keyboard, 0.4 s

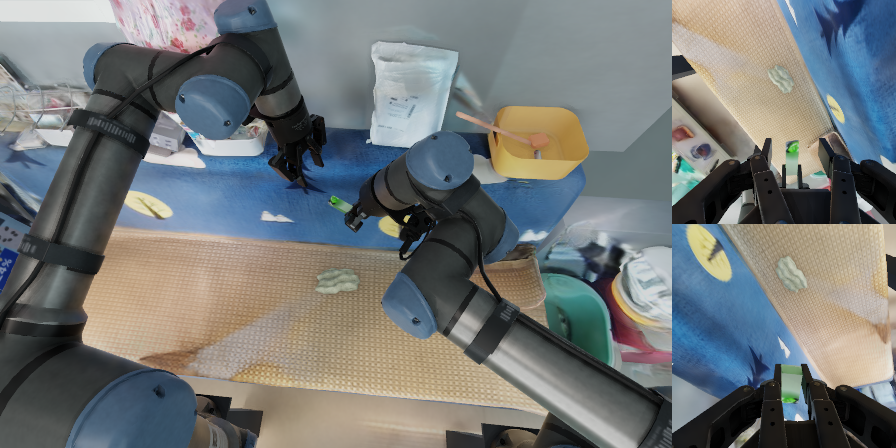R 11 610 369, -36 89 29, -57 3 -82, 22. L -78 545 427, 18 98 -8, 57 -4 82, 52. Camera 1510, -4 87 49, 100 5 0

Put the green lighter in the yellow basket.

R> d101 r16 w72 k5 e16 l3 x21 L> x1
